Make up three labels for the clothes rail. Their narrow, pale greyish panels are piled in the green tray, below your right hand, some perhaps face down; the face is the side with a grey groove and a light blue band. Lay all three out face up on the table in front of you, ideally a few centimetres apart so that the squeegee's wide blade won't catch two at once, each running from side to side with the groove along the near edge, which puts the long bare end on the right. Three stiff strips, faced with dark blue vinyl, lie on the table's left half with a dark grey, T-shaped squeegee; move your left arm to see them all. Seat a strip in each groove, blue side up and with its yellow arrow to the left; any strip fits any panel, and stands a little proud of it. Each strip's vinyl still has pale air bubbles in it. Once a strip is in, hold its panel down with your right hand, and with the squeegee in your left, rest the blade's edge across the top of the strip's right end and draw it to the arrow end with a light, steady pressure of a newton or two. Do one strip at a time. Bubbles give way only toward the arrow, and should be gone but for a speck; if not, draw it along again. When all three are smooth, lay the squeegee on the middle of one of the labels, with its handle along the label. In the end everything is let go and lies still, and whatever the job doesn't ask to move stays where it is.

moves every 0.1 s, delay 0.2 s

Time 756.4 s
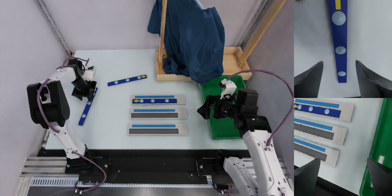C560 R567672340460560569592529528088 L414703370502598518598501483057

hold
hold
hold
L501507498498500499500
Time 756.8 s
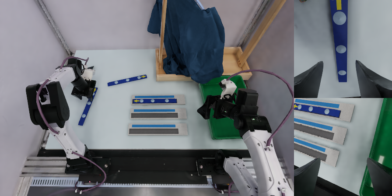C560 R567672340460560569592529528088 L414702370502598519598502483057

L501513498
L501518497497500499500
L501522497496500499500
L500522499496499498500
L500523499495499498500
L501524498495499498500
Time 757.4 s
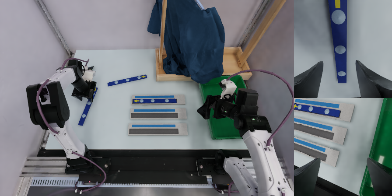C560 R567672340460560569592529528088 L414704369502598519598502483057

L501522497495500499500
L501521497495500499500
L501521498495500499500
L501520498495500498500
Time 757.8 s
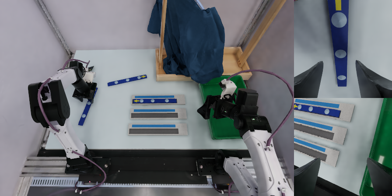C560 R567672340460560569592529528088 L414707369502599517599501483057

L501517497495500498500
L501514498496500499500
L501512498497500499500
L501512498497500499500
